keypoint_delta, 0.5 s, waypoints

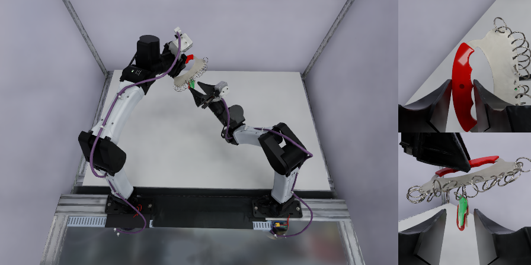R -18 672 577, -63 -43 65, 72 -1 70, 39. L -74 608 645, 62 33 71, 64 31 -70, 29. Camera 955, -1 88 48, 100 1 0

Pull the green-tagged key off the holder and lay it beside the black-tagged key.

R491515505502512510496513503 L500501499481489522518507482
